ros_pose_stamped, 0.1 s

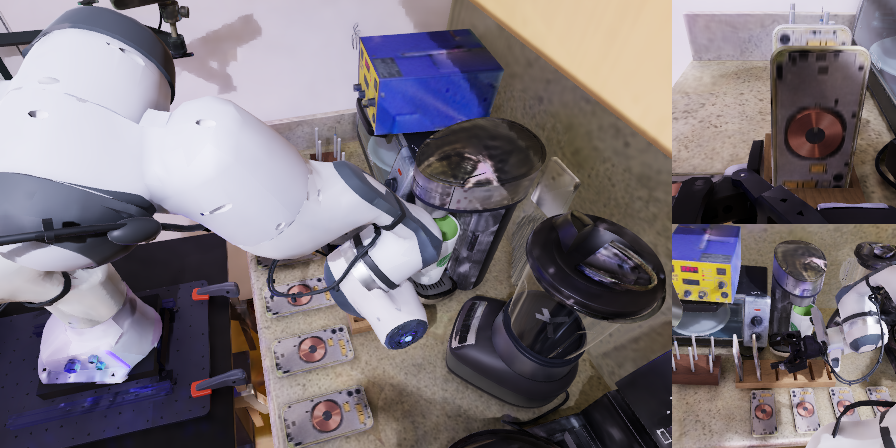R 487 114 98, 0 96 -28, 100 0 0, 84. Camera 324 -455 749, 15 65 -75, 97 -23 0
pose: {position: {x: 0.4873, y: 0.1142, z: 0.0983}, orientation: {x: -0.566, y: -0.567, z: -0.421, w: 0.425}}
gripper: {position: 0.0836}

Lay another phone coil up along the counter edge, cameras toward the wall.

pose: {position: {x: 0.4842, y: 0.1302, z: 0.0888}, orientation: {x: -0.565, y: -0.570, z: -0.421, w: 0.423}}
gripper: {position: 0.0838}
